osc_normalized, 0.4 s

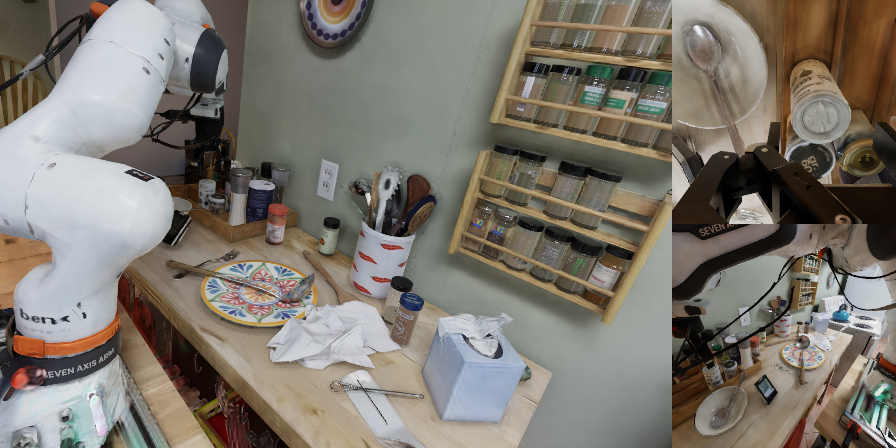R 472 550 151, 0 -11 -99, 99 11 -1, 69. Camera -88 -514 523, 69 62 -38, 71 -68 18

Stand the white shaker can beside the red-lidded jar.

[0.001, -0.003, 0.004, 0.000, 0.000, 0.000, -0.59]
